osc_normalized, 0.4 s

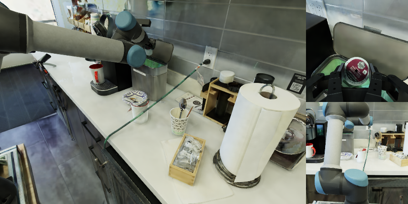R 833 157 299, 73 38 -56, 47 -88 0, 42. Camera 225 -577 555, 55 63 -55, 75 -66 1

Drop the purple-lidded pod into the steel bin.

[-0.001, 0.004, 0.016, 0.000, 0.000, 0.000, -0.40]
